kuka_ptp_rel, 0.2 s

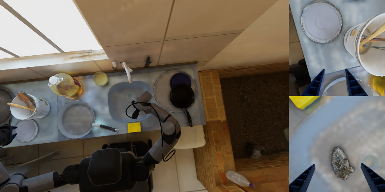R joints 80 -149 -79 -96 67 -67 -16, 374 -212 146, -11 11 -99, 55 84 3, 84. L joints -80 118 -60 -75 103 94 24, 289 604 391, 20 19 -96, 97 -14 17, 35. Camera 280 -240 1453, 14 -2 -99, -10 -99 0

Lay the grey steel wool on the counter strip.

R: PTP_REL {A1 2.71, A2 -6.28, A3 0.25, A4 9.14, A5 3.53, A6 0.62, A7 -15.64}
R: GRIP(84.1)
L: GRIP(35.4)
